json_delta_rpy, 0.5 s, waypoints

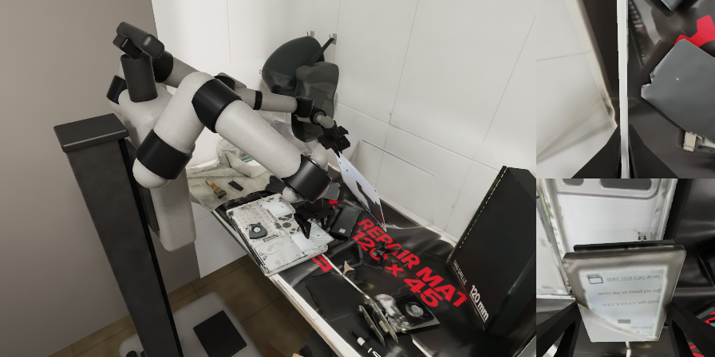R 372 -200 70, 0 -20 -98, 100 -8 1, 67. L 644 -19 176, 32 -24 -92, -87 31 -38, 4. Camera -199 -740 802, 48 67 -56, 81 -58 0

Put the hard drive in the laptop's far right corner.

{"right": {"position": {"x": -6.5, "y": 15.1, "z": -8.8}, "rotation": {"roll": 0.0, "pitch": 0.3, "yaw": -2.3}, "grip": 0.57}, "left": {"position": {"x": 0.0, "y": 0.2, "z": 0.0}, "grip": 0.00}}
